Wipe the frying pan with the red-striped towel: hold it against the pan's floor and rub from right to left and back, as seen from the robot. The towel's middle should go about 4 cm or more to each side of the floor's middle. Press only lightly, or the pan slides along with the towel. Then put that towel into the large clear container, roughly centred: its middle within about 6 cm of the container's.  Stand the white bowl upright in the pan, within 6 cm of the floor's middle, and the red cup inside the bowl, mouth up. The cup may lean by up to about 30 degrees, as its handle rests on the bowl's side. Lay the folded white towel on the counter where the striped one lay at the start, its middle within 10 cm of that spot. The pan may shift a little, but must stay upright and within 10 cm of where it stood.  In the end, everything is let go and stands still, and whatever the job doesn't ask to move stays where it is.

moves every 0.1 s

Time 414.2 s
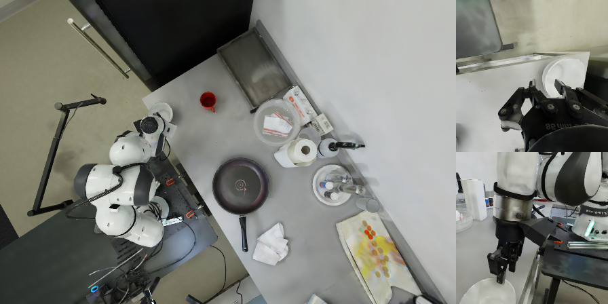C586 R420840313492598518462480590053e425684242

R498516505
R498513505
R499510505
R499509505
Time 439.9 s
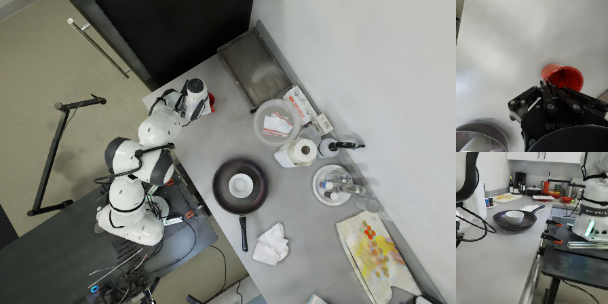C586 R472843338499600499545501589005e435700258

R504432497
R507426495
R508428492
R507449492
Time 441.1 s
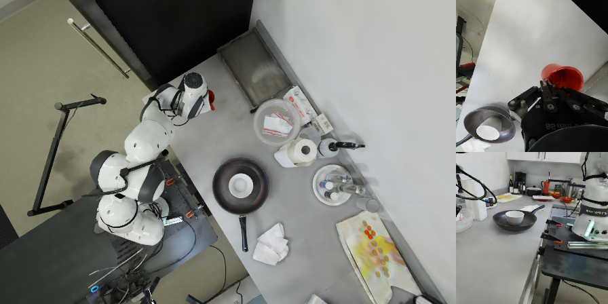C586 R474820335499600499545501589005e431689247

R503497504
R502500502
hold
hold
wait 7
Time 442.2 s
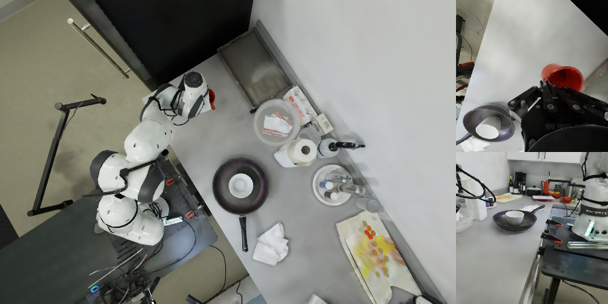C586 R474820336500600500545500589005e431689247

hold
hold
hold
hold
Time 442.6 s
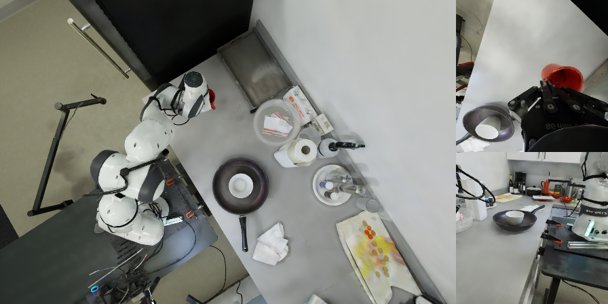C586 R475820336500600500545500589005e431689247

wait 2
R504499488
R508499476499501499495
R513499463
R514497453498500499495
R513494449
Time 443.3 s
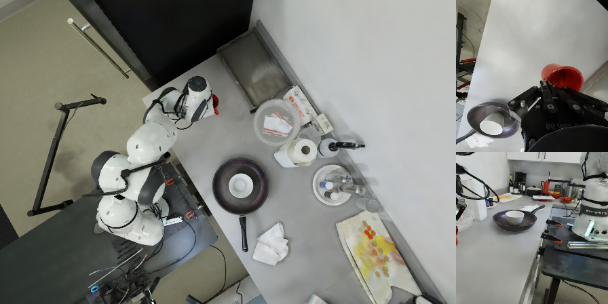C586 R479821328501600496547503588005e432688245

R512492447499498499495
R511491447500497498495
R510492448501497498495
R510493449501497498495
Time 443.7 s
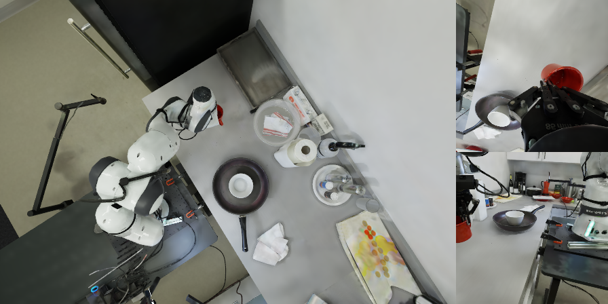C586 R485821314502600492548506588005e432684240

R510493449501497499495
R510494450501497499495
R510494450502497498495
R510494451502497498495
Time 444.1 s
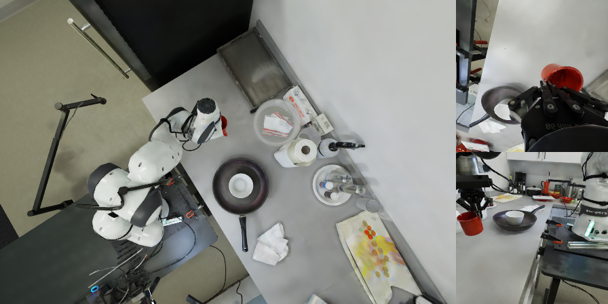C586 R490820300504599489548508587005e432681234

R510494451502497498495
R509494451502497498495
R509494452502497498495
R509494452502496499495
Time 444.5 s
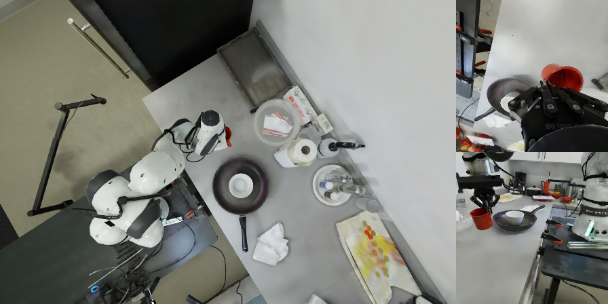C586 R495820286505599486548510587005e432678228

R509494453502496499495
R509494453502496499495
R509494454502497498495
R509495454502497498495
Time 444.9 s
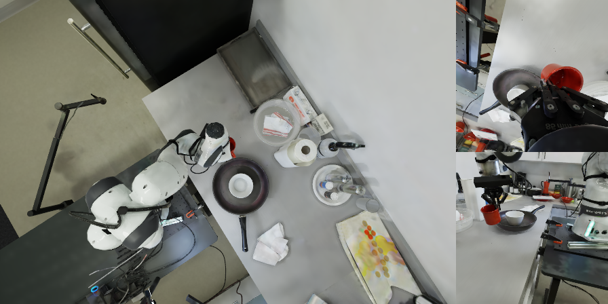C586 R500819272507598483548512587005e432676222

R508495455502497498495
R508495455503496498495
R508495456503496499495
R508496456503496499495
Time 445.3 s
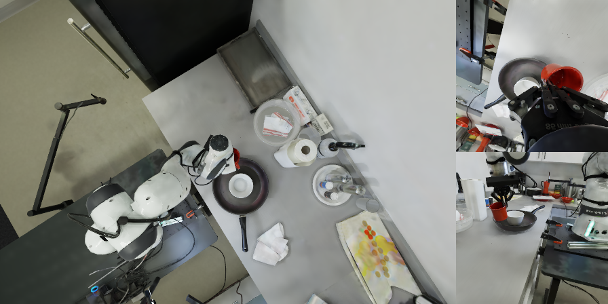C586 R506819258508598481548513587005e432675217

R508496457503496499495
R508496458502496498495
R508496458502496498495
R508496459502497498495
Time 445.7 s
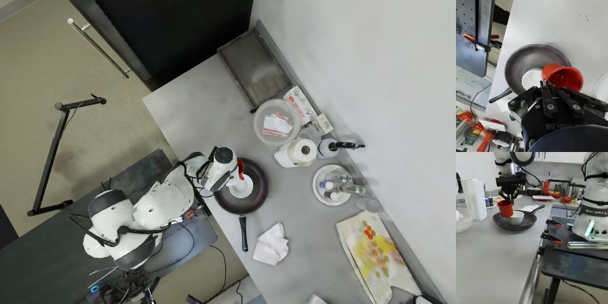C586 R511819244509597478548515586005e433674212

R508496459503497498495
R508498460503496498495
R508499460503496498495
R504511468503496499495
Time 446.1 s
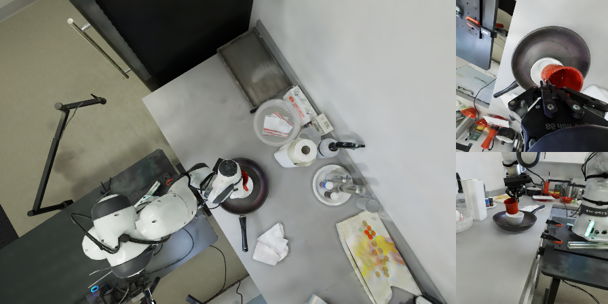C586 R516818230511596475549516586005e434674209

R501522477504496499495
R498522489504496499495
R496528497503496500495
R496529502503496500495
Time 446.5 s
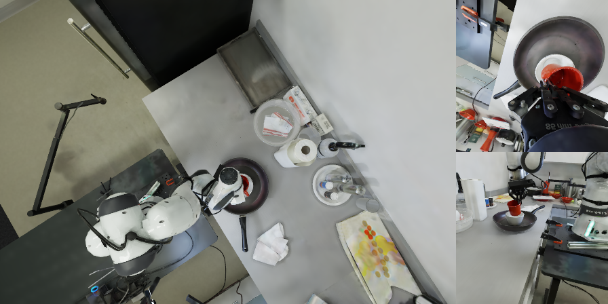C586 R516824225511596476549516586005e437675210

R497529503503496500495
R497526503503497499495
R498522503503498499495
R499518504503498499495
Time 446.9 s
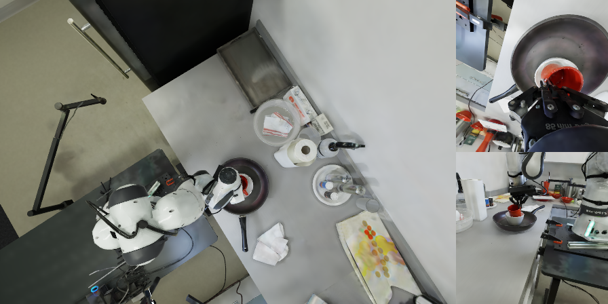C586 R516831224511596476547516587005e441678215

R499515504503499499495
R500512504503499499495
R500511504504500499495
R501511505504500499495
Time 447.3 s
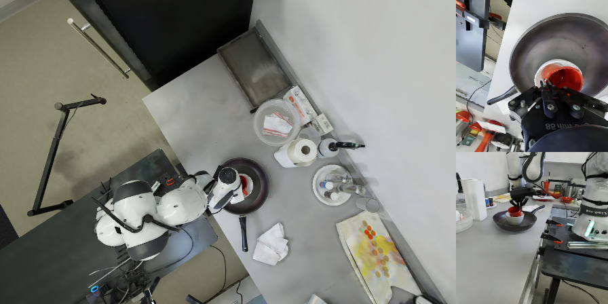C586 R516834224511596476546517587005e444679218

R500512505504500499495
R500510506504500499495
R499507507504500499495
R499505507504500499495
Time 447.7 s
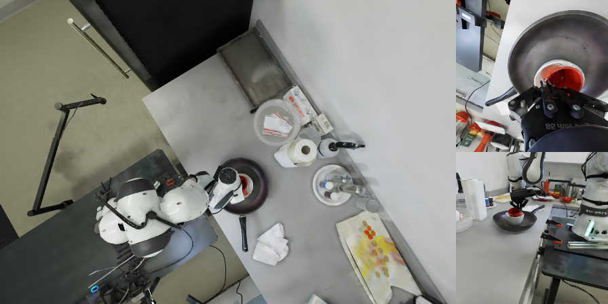C586 R516836224512596476545517588005e445680219

R499503506504501499495
R499503506504501499495
R498502506504501499525
R498502505503501499525
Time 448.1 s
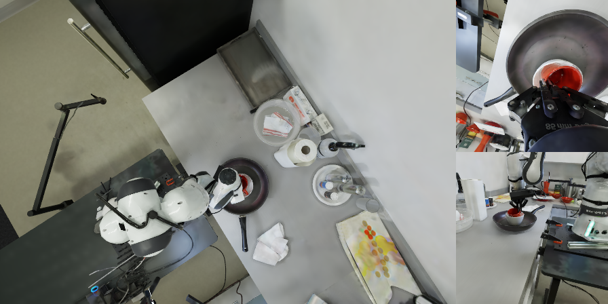C586 R517836225513597477546515588012e445681220

R496502503502500500523
R495502501501500501513
R495502500
R496501500
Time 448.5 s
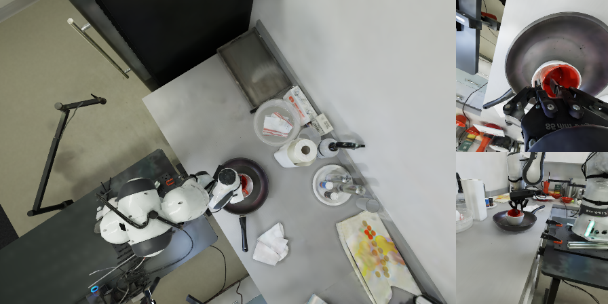C586 R516837226512597479547513587030e446681220

hold
hold
hold
hold
hold
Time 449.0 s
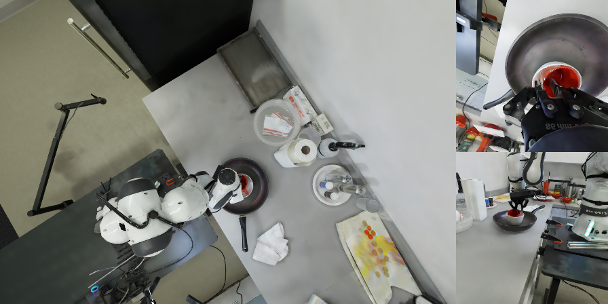C586 R515837226512597479546514588030e446681220

hold
hold
hold
hold
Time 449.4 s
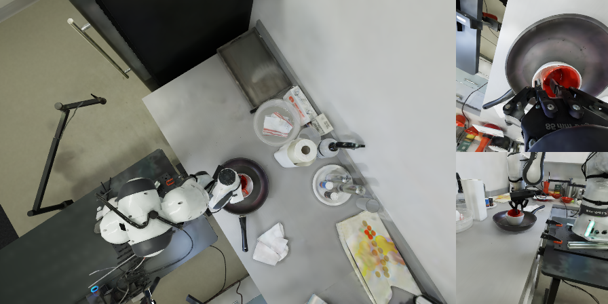C586 R515837226512597479546514588030e445680219

hold
R499486503501500500500
R497472505
R496455505503499501500
R493441502503498503500
R496447488503497504505
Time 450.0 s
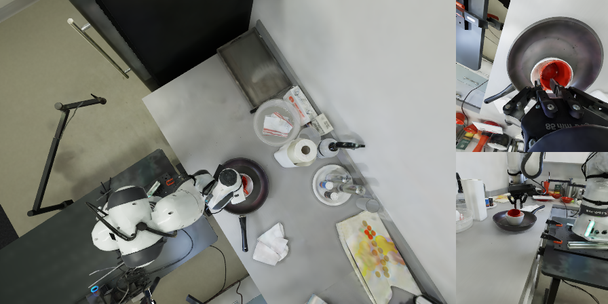C586 R517827227512597481544512589031e440677213

R499458475503497504505
R504477462503498503500
R507492455502499503500
R509501453501499503500
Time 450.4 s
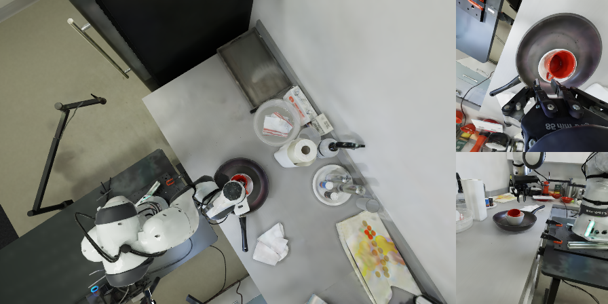C586 R519819217510598485542509590035e433673204

R512504455501498503500
R516506457502498502500
R519507457
R522509456501498501500
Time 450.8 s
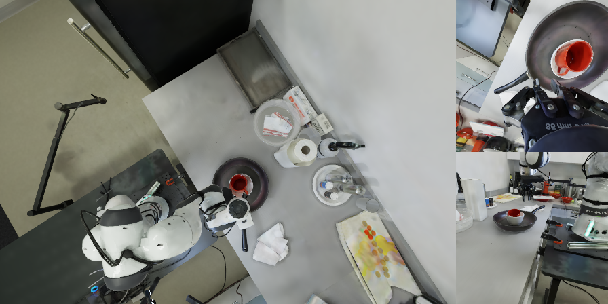C586 R522820204508599489540507591035e435674202

R524509455
R526509455500498501505
R527509455499498501505
R527509455499498502505
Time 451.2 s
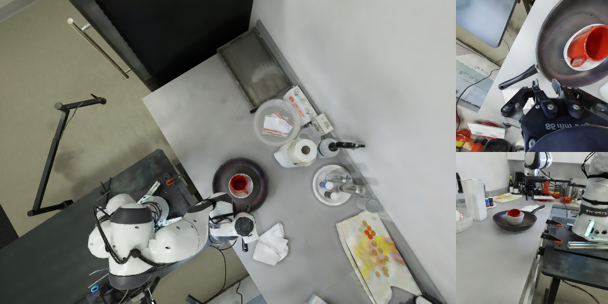C586 R527821191507599492539505592040e440675202

R527510456499497502500
R527510457500497502500
R526511457500497503500
R525511457500498503500
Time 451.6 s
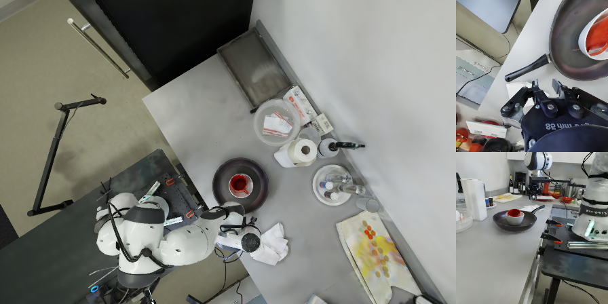C586 R533823177508599493537504593041e446678201

R524511457500498504500
R524511458501498504500
R524511459501498504500
R525511459501498504500
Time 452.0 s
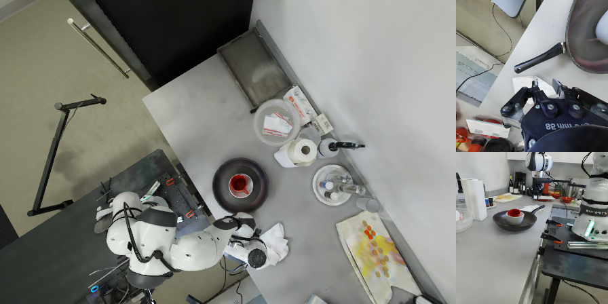C586 R538824164507600494535503594041e453682199

R524511460502498505500
R525511460502498505505
R525511459502498505505
R526512459502498504505
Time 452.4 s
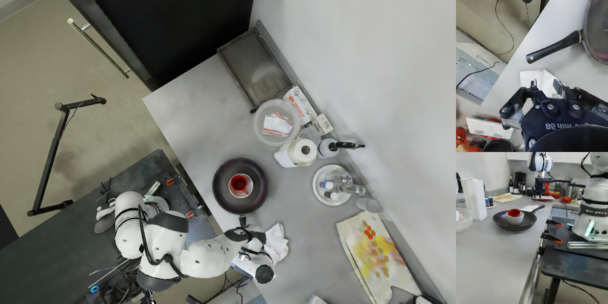C586 R543826151505600496534502594047e459686195

R525512461502498504500
R520511473502498504500
R519511477502498504500
R518510480502498504500
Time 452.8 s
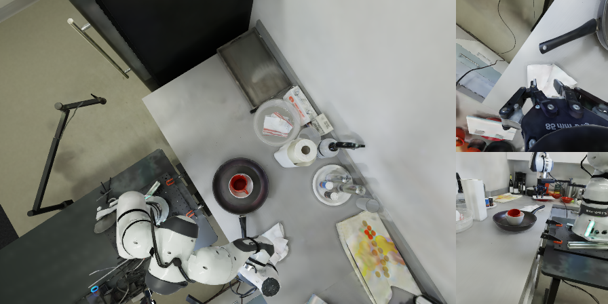C586 R547827141503600497532502595048e464691191

R517509481502499503500
R515508483502499503500
R513508486502499503500
R512507489502499503500
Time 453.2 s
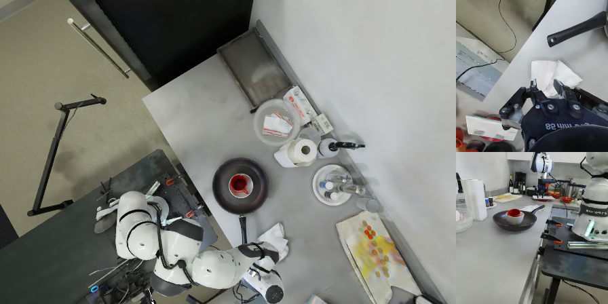C586 R550828135503600498531501595048e467694188

R511507491501499503500
R510506492
R509506493
R509506493502500503500
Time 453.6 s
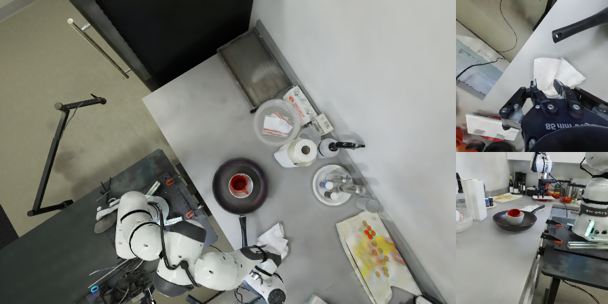C586 R552829132502600498530501595048e469696187

R508506494502500503500
R507506496
R506506498
R505505501
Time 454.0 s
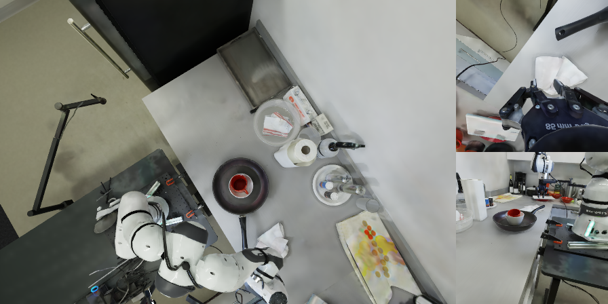C586 R552829130502600499530500595048e470697186

R505505502
R504504503
R504504502
R504504501
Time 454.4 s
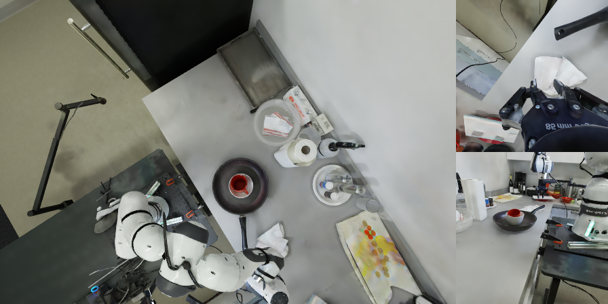C586 R553829131501600500530500595048e471698186

R503503500
R501502500
hold
hold
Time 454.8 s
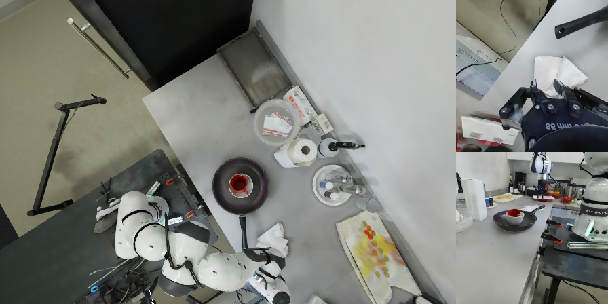C586 R554831130500600500530500596048e472699185

hold
hold
hold
hold
hold
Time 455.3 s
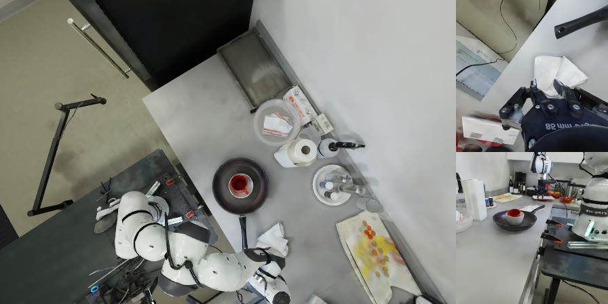C586 R554830130500600500530500595048e472699185

hold
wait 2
R499509499
R499519497
R498530495
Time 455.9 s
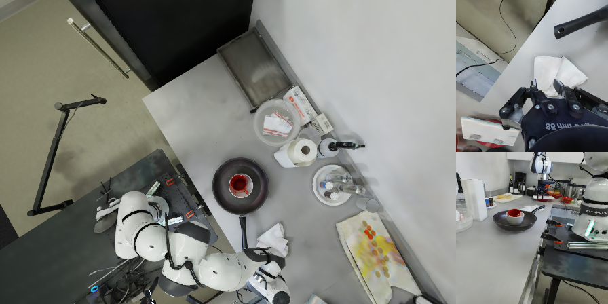C586 R553832131499600501531499595048e472700185

R499540492
R501545490
R504545488498499498500
R506535489498498497500
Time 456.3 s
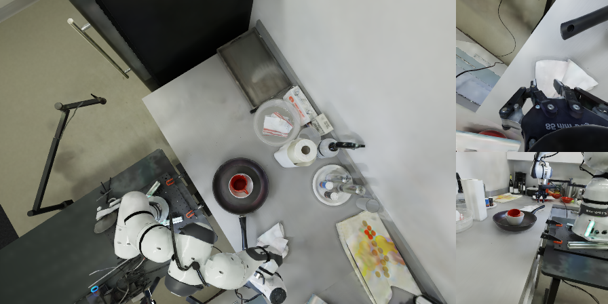C586 R551843130498600502533499594048e475705183

R508530490498498497500
R508525492498497497500
R508522493498497497500
R507521493499497498500
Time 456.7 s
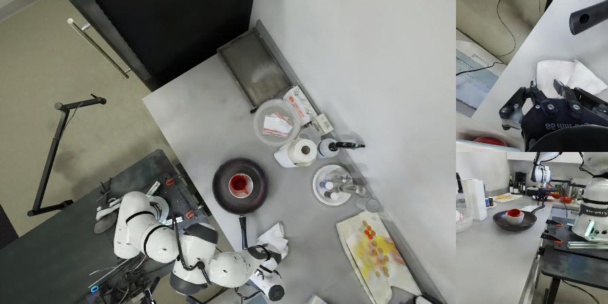C586 R551849130498600501533499594048e478709182

R507518493499497498500
R507517492498497497500
R506516492498497497500
R506516493498497497500
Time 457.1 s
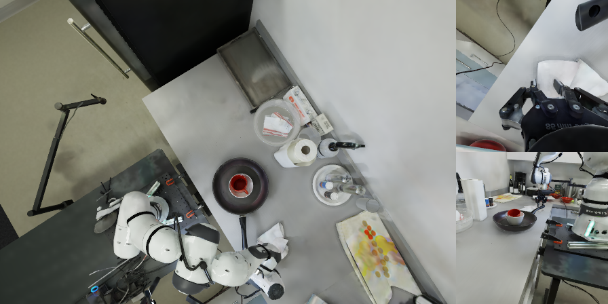C586 R552852129498600501533499594048e479711181

R506516494499497498500
R506514494499497498500
R506511493498497498500
R505508493498497497500
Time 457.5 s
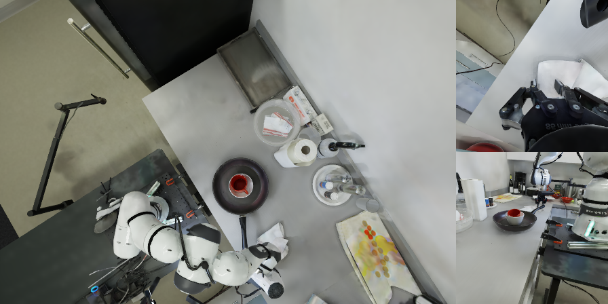C586 R552855129498600501533499594048e480713180

R505507494498497497500
R505506494498497497500
R504506494499497498500
R503506495
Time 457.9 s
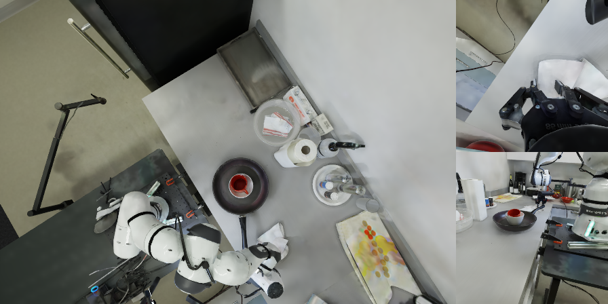C586 R553855128499600501532500595048e480713180

R502505496
R502503498
R501502499
hold
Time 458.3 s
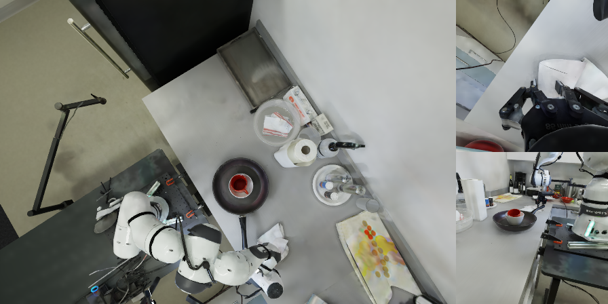C586 R553856128500600500530500595048e481714180

hold
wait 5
R499500501500500500460
R499500501500500500460
R499500500500500500460
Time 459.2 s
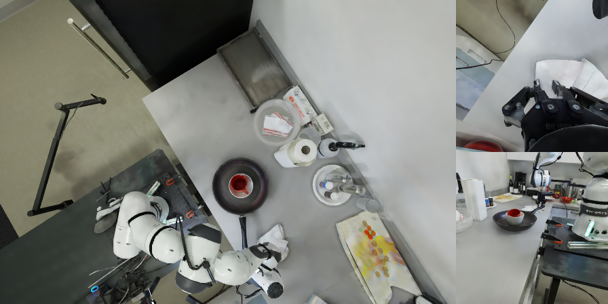C586 R554856128500600500530499595029e481714180

R498500498499500500466
R497500499500500500475
R498501502500500501486
R499500503500500501491
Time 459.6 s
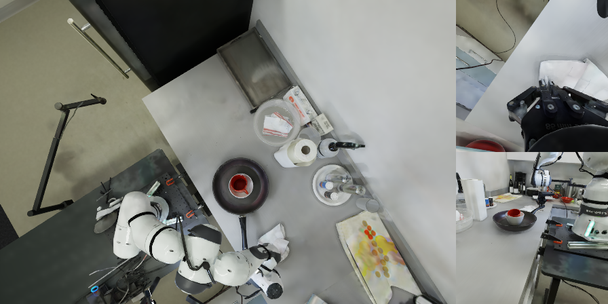C586 R553856127501600500531500595010e481715180

R499500503500500501491
R499500503500500501491
R499500503
R499500502
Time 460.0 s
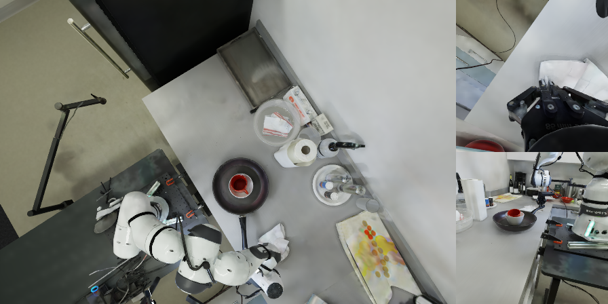C586 R554856127500600500531500595010e481715180

R498500502
R498500501
R497486499
R496471498
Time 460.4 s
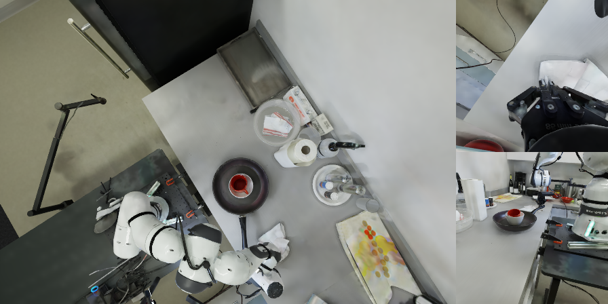C586 R554856128500600500530500595010e481714180

R495450497
R494431496
R493416495
R491409496
